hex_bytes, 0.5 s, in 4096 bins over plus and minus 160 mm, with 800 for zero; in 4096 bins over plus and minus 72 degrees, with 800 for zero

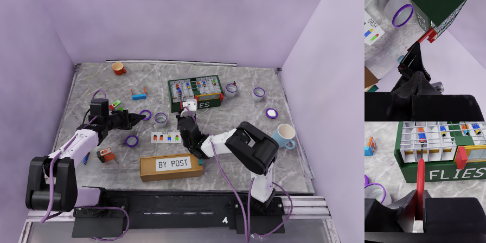R 25 863 547, -13 20 97, 99 3 12, 12. L -149 805 494, 59 55 60, -7 -70 71, 0. Camera 965, 2 86 51, 100 -2 0

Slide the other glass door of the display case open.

7F68097DB800800800FFF800800800800800800FFF
